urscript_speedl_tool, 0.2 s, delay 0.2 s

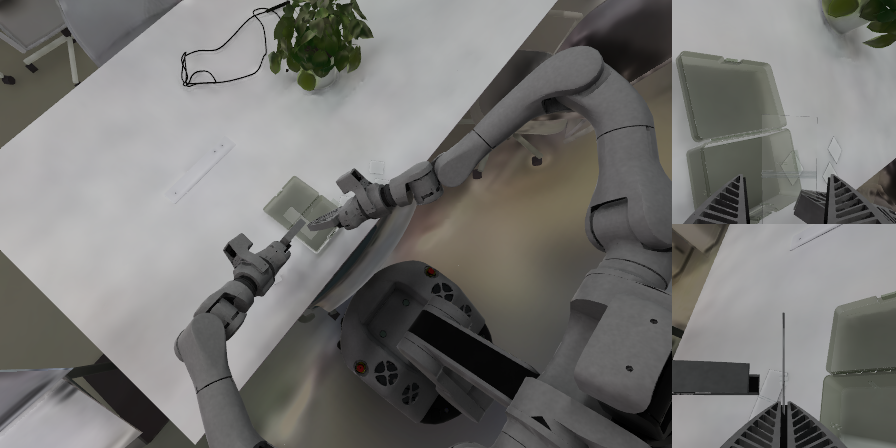R -62 937 279, -78 61 -13, 36 61 70, 1. L -110 921 261, 35 63 70, 56 -74 38, 60. Camera 1093, 0 96 29, 100 0 0

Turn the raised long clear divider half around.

speedl(in_tool([0.000, 0.000, 0.000, 0.00, 0.00, 0.00]), a=5) # right
rq_move(254) # right
speedl(in_tool([0.001, 0.000, 0.023, 0.00, 0.00, 0.00]), a=5) # left
rq_move(124) # left
